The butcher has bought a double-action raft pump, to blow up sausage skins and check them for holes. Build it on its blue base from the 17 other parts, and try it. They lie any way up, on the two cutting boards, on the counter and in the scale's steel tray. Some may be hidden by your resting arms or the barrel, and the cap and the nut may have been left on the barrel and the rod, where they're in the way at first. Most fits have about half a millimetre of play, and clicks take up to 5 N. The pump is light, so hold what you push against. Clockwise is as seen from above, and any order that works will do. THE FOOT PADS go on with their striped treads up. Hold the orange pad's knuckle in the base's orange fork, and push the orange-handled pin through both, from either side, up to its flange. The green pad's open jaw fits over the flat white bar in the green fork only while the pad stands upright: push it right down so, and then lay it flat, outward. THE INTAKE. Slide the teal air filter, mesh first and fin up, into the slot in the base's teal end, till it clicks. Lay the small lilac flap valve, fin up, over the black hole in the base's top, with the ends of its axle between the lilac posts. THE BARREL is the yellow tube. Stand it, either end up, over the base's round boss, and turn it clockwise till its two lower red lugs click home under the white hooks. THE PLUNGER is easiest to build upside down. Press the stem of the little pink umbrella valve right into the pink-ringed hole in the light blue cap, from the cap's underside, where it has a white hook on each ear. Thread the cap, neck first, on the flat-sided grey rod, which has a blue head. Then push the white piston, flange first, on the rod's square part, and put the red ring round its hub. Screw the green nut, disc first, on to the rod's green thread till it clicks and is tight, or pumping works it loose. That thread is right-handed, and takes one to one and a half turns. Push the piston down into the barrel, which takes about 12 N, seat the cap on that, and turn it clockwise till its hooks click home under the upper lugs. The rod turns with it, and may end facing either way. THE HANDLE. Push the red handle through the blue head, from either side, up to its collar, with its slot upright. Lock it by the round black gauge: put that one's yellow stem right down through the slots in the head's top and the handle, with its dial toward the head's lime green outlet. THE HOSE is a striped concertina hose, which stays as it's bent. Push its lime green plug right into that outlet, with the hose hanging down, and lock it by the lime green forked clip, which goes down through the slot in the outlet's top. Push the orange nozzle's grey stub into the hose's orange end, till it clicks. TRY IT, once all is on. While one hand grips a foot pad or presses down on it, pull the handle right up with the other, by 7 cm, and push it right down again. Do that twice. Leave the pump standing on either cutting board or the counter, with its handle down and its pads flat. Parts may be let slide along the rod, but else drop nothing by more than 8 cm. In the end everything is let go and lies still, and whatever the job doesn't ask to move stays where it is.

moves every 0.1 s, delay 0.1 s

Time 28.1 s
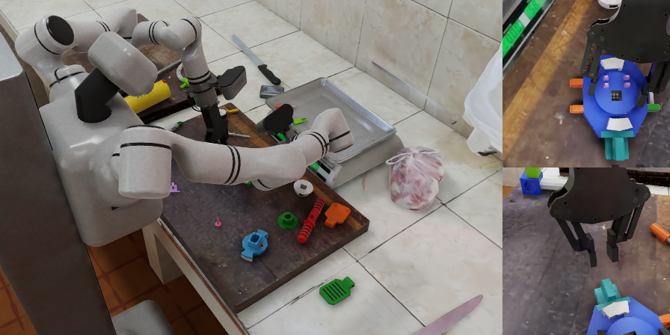C542 R502729512446571546565500576051e511661436 L484723520523597489457500410018e422657558

L495496504
L497497502
L499499501
hold
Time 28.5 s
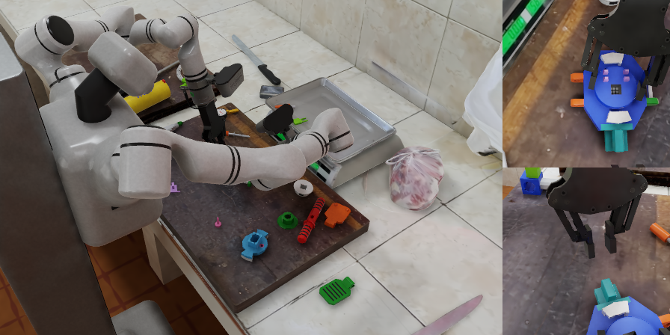C542 R502729512446571546565500576051e511661436 L482722521523597489457500410018e421656559

hold
R500500500500500500514
R500500500500500500509
R500500500500500500507
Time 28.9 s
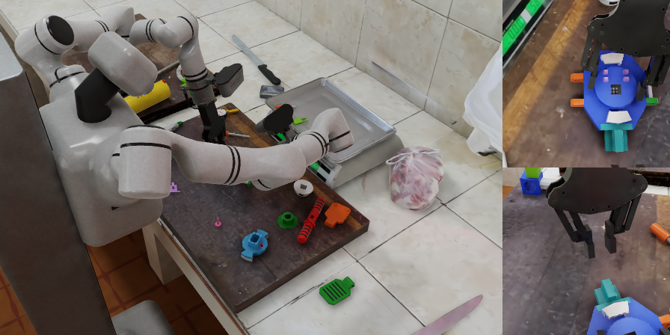C542 R502729512446571546565500576055e511661436 L482722521523597489457500410018e421657559

hold
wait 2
R508491491500499498500 L493501497498506500500
R517483483501497496500 L486503494495512499500
R519485482501498496500 L487503496495510500500
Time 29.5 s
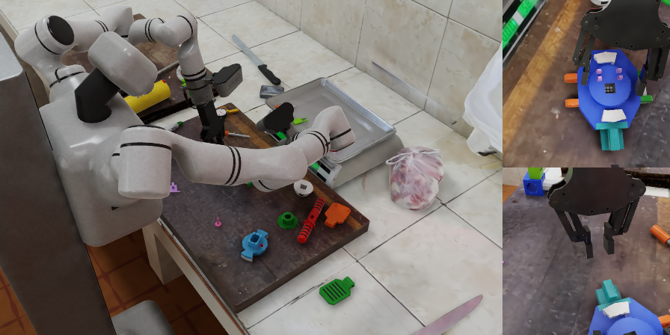C542 R502727512446571545564500577059e512661435 L481722521523597487454499411018e420657559

R519491478501496493500 L487504497495510500500
R519493472502492489500 L487504494494512498500
R518496474501493490500 L487504496495509499500
R518498474501493489500 L486504496495510499500
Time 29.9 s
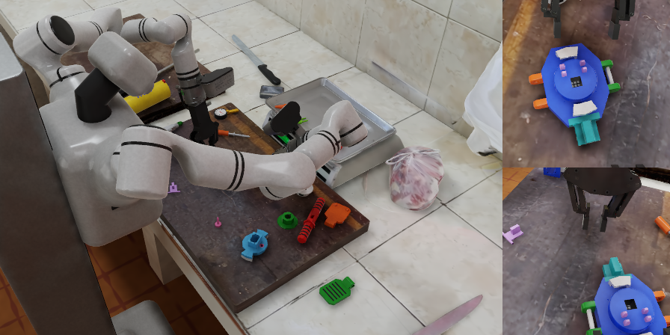C542 R510722502451576543557490582059e516659426 L474724518520595475437493423018e412659561

R519499470501491487500 L485504494494513498500
R516500476501494490500 L487504496495508499500
R516500475500493490500 L488503496494508498500
R518500471501490488500 L485503494493513496500
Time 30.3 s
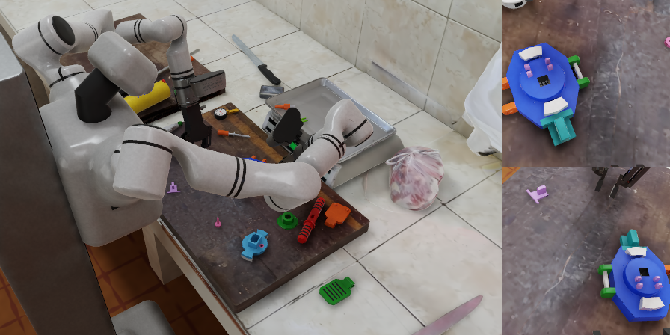C542 R516721492458582540545480587059e518658418 L469725516518592465425490435018e406661562

R516501476500493491500 L487504497495508498500
R516502476499494491500 L488504496495508498500
R518501472500490488500 L486504493493512495500
R515502476500493491500 L488504495495508497500
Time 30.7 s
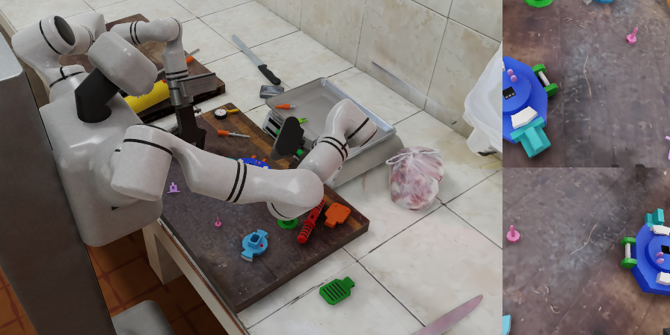C542 R522721483466587536530474592059e518656412 L464726514516587454414489450018e400663562

R515503475499493491500 L487504496495507497500
R518502471499489488500 L485503493493512495500
R516502476498493491500 L487504496494508497500
R515502475498493492500e498500488 L488504495494507497500
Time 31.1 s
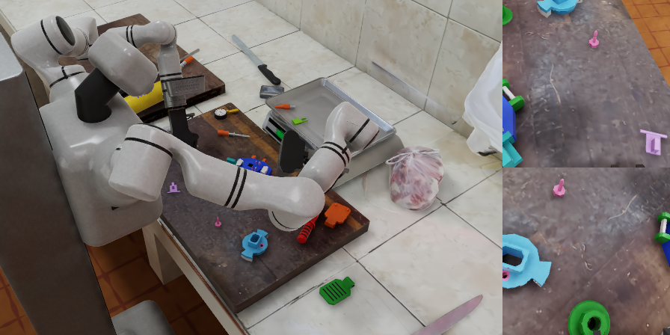C542 R529721473475591532514471595059e518654405 L458727512514583445407491464018e395665560

R517502471499489489500e497500484 L485504492492511494500
R514503476498493492500 L487503494494508496500
R515503476498493492500 L488503494494507496500
R518503472498489489500 L486503492492510493500
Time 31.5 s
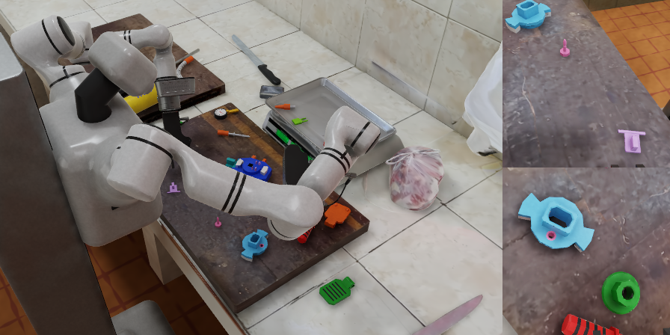C542 R534722464483595528499472596059e518654399 L453728509512577437403496477018e391667559

R515503475497492492500 L487504494494507496500
R515503476497492492500 L495502498497502499500
R518503472497489490500
R515503475497493492500
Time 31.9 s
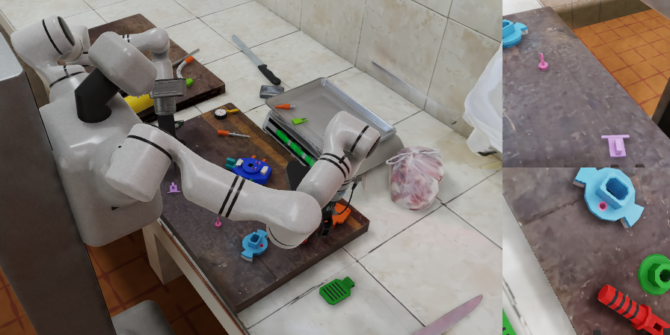C542 R540723454492597523481476595059e517652394 L449729508510572431401500485018e390669558

R514504475497493493500
R517505472496488490500
R515505475496492492500
R513505478497493494500
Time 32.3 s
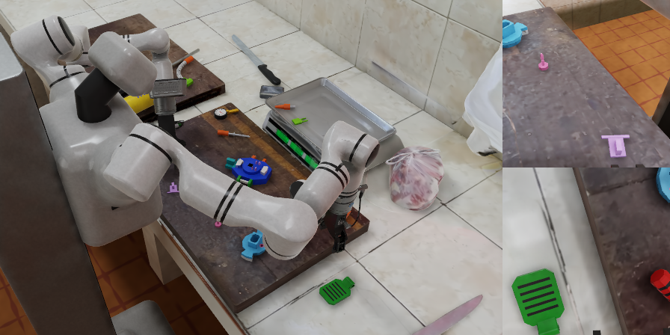C542 R546724444501598518465483592059e515651388 L449729508510572431401500485018e390669558

R514505477497492493500
R514506476496493493500
R508504485497495496500
R507503488497496497500
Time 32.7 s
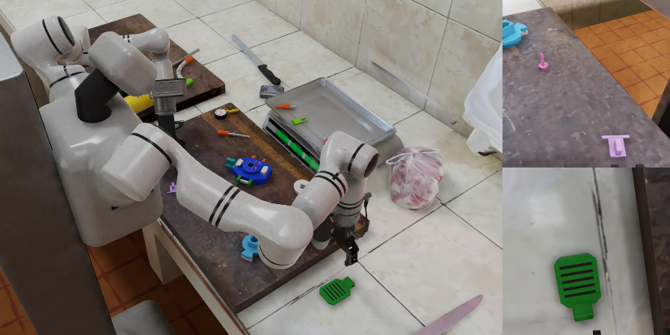C542 R551726436508599515454490589059e513650384 L449729508510571431401500485018e390669558

R507503489498496496500
R507503488498496496500
R505503489498497498500
R505502491498498498500
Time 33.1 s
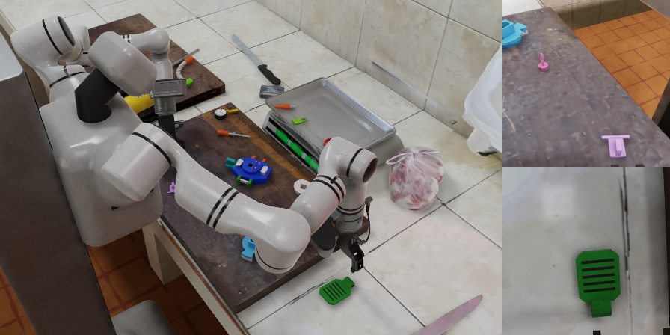C542 R554727432512599513449495586059e512650382 L449729508510571431401500485018e390669558

R504502492498498498500
R504502492498497498500
R504502492499497498500
R503502493
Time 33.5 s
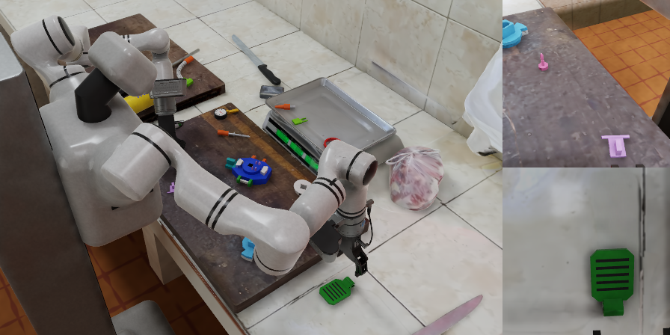C542 R555728430514598511446498584059e511650381 L449729508510571431401500485018e390669558

R502501496
hold
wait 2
L502500489
L503500481
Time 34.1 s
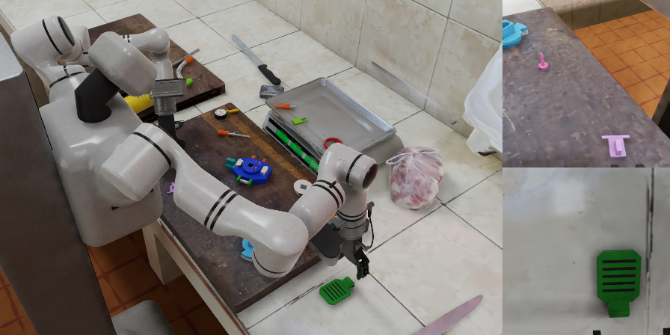C542 R556728429514598511445498583059e511650380 L450729507510572431401500485018e390669557

L503501479499500500500
L502505485
L501507489
L500507492
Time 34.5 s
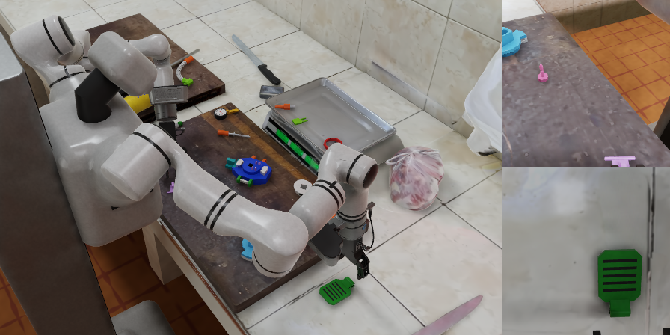C542 R556728429514598511445499583059e511650380 L451730501511571430401499484018e390672556

L500506493
L500505495
L500505495
L500505495
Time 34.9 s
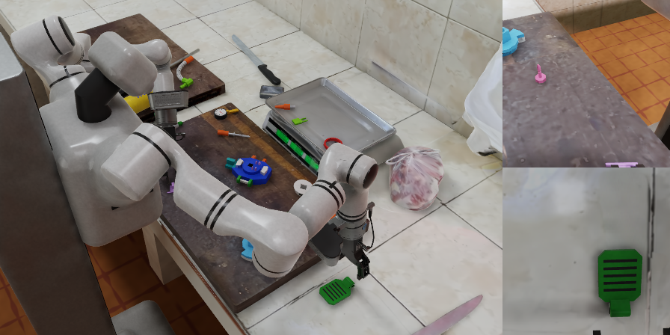C542 R556728429514598511445499583059e511650380 L451732498511571430401499484018e390673554

L500506495
L501505496
L500503498500500500481
L500502499500500500481
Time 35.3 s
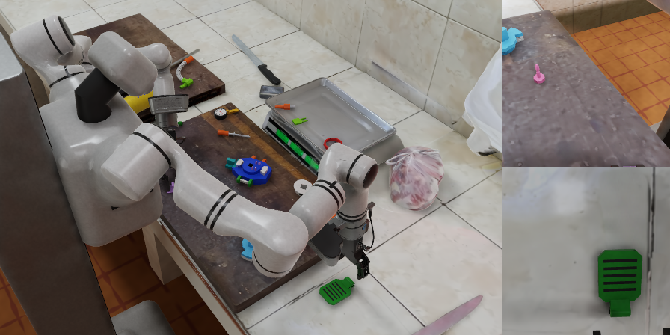C542 R556728429514598511445499583059e511650380 L451734497511571430401499484014e390674554

L499501500500500500491
hold
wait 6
L502485502501498501496
L505469503502496501496
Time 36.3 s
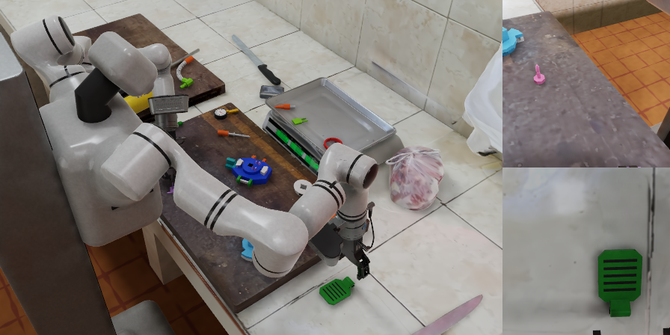C542 R556728429514598511445499583059e511650380 L451733497511571430401498483005e390674554

L517470508504491500496
L524483512505486500496
L528491515505483500496
L528494514504483500496
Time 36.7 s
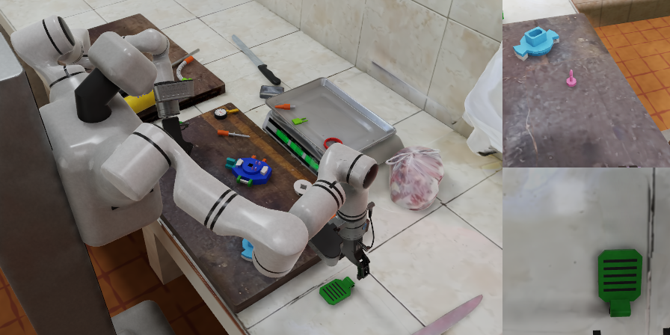C542 R556728429514598511445499583059e511650380 L458724500520575437406497467005e390671556

L528496514503482499496
L528496513502482498496
L528497513501482498496
L528497512500482498496
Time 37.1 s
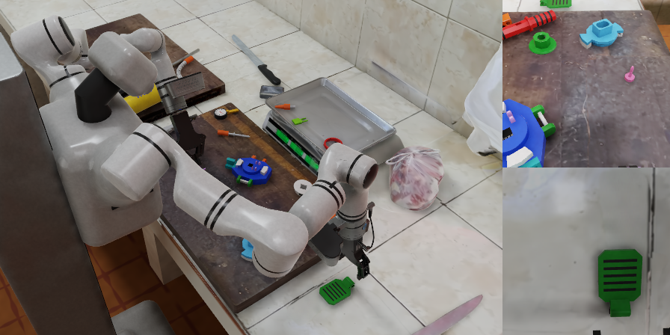C542 R556728429514598511445499583059e511650380 L468724506534577446416499446005e389671556

L528497512500482497496
L528497512499482496496
L518497506499490497496e501511490
L515498504498491498496e501511489
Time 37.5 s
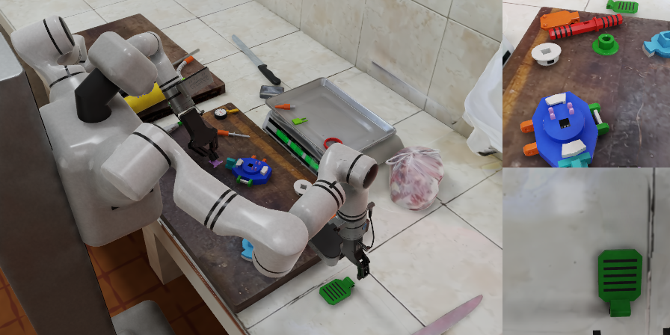C542 R556728429514598511445499583059e511650380 L480723512550576458435501424005e387674553

L517499505498489498496
L517499506498490497496
L511498502498494497496
L509500501498495498496
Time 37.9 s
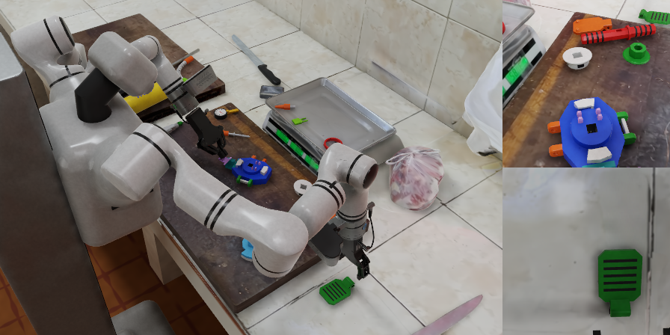C542 R556728429514598511445499583059e511650380 L485724515557574464445501416005e387678549

L509500502498495498496
L509500502498495498496
L507500503498495499496
L507500502499495499496
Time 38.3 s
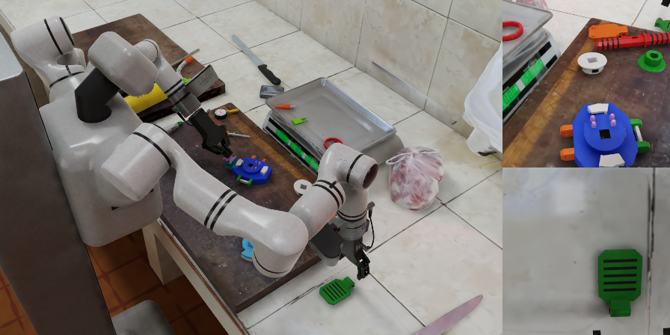C542 R556728429514598511445499583059e511650380 L489724516561572467451501413005e387680547

L507500502499495499496
L507500500498496498496
L505499500
L503499499
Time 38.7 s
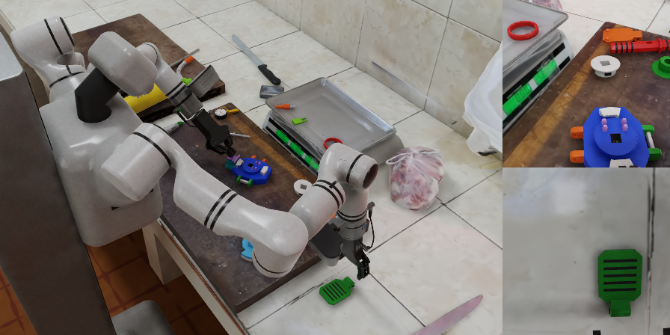C542 R556728429514598511445499583059e511650380 L491724517564571470456501410005e387681545

L502499499
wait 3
L511495495
L522491491
L525489488
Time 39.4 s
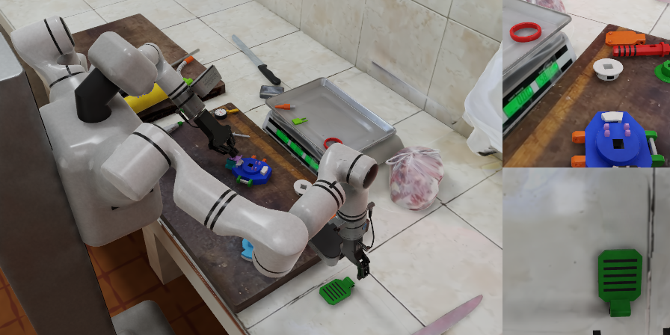C542 R556728429514598511445499583059e511650380 L494723516564570470458500409005e390682545

L521490488
L513494492
L510498494
L510501495
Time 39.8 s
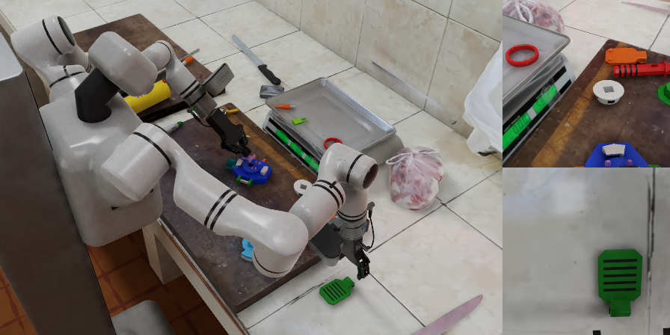C542 R556728429514598511445499583059e511650380 L501720512565570470457500410005e398682545

L507500496
L503504498
L500508499
L499506499
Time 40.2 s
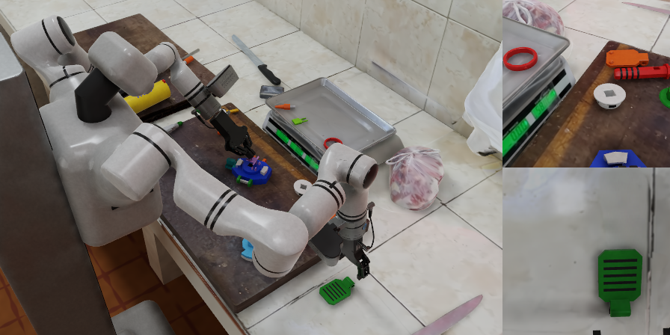C542 R556728429514598511445499583059e511650380 L504721511565570470457500410005e401682545

L500505500
L500505501
L499507500
L500506500
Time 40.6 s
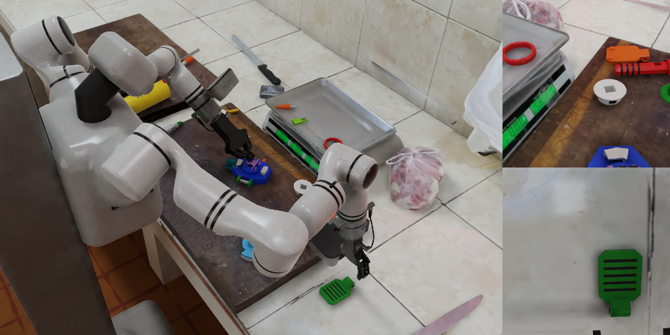C542 R556728429514598511445499583059e511650380 L503723511564570470457500410005e400683544

L500506500
L500506500
L499504500
hold
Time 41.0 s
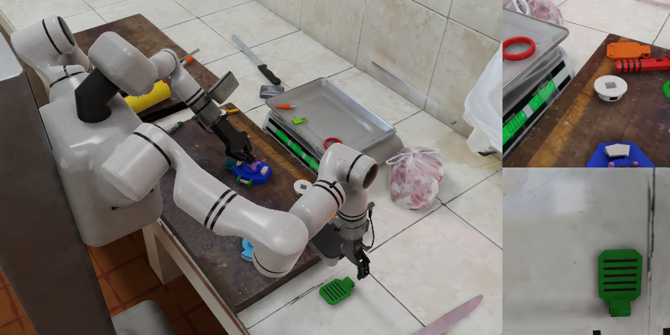C542 R556728429514598511445499583059e511650380 L504725511564570470457500410005e399683543

hold
hold
L500500500500500500514
L500500500500500500511
L500500500500500500508
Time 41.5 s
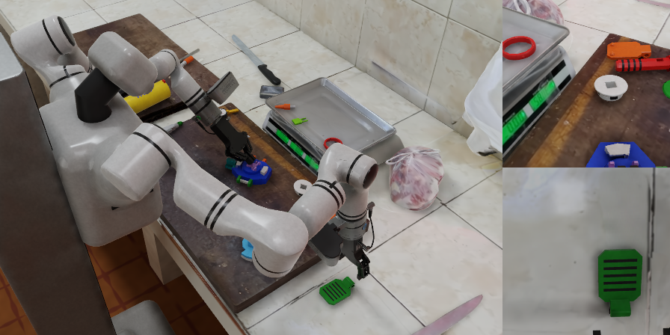C542 R556728429514598511445499583059e511650380 L504725511565570470457500410010e399683543

L500500500
L500500499
hold
L490491504
L483483508
L483483511
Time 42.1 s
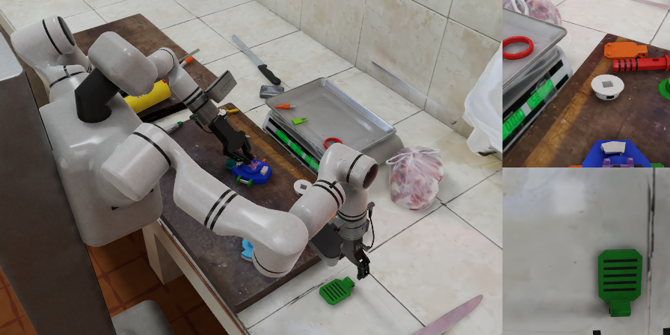C542 R556728429514598511445499583059e511650380 L501723512564570469457500410015e398683544

L484490509
L485494508
L487496507
L489497506
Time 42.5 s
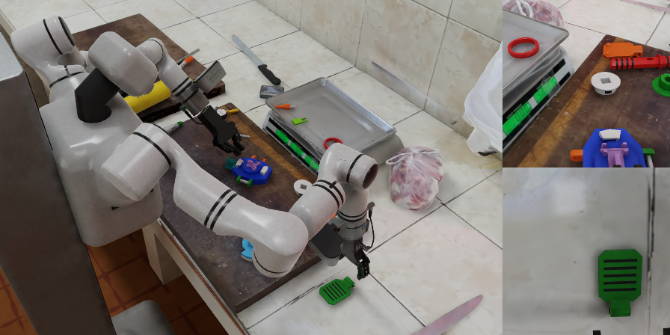C542 R556728429514598511445499583059e511650380 L495719515564570469457500410015e392681546

L492497505
L493497505
L494497504
L493498504
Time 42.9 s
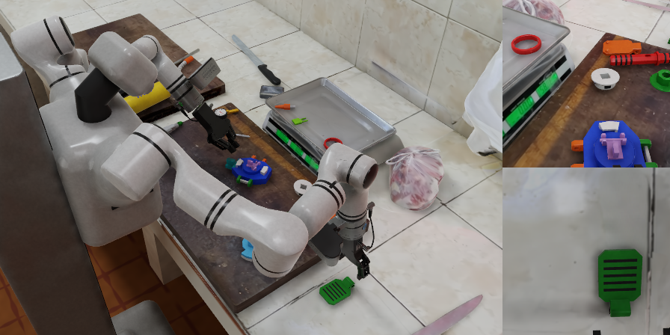C542 R556728429514598511445499583059e511650380 L492718517564570469457500410015e389680547

L494498504
L496498503
L498499501
hold
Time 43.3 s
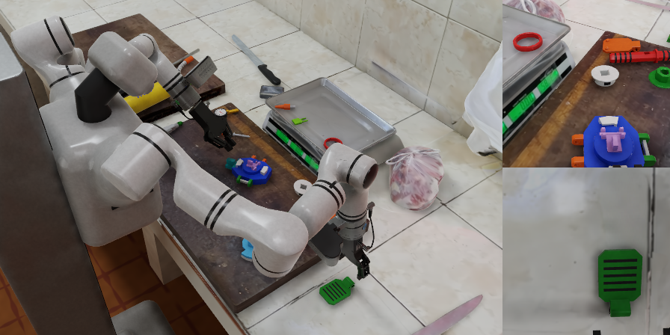C542 R556728429514598511445499583059e511650380 L490718518564570470457500410015e387680547

hold
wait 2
R493510495
R488520491
R488517492
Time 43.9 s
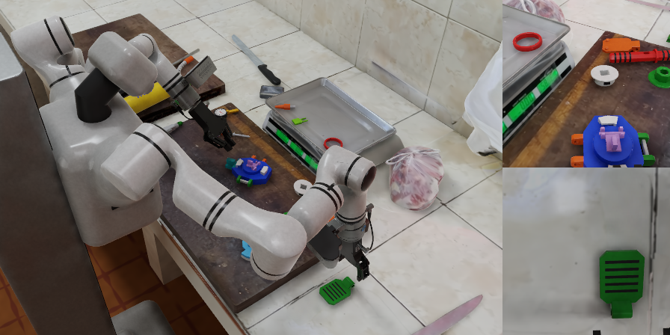C542 R555730427515598511445499583059e510650379 L490718517564570470457500410015e387680547

R491515496500500500500
R493515497
R490517496
R495509498
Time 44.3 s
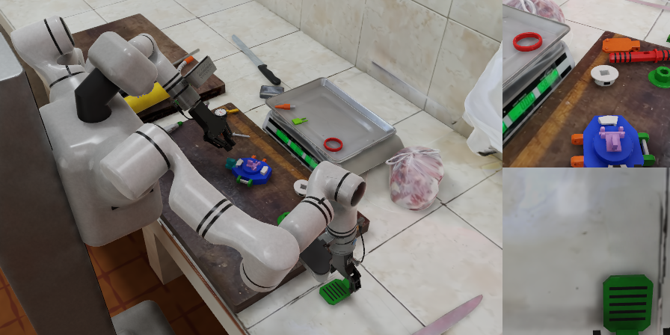C542 R552736425515598511445499583059e506654376 L490718518564570470457500410015e387680547

R498508500
R500509501
R499510501
R499509501
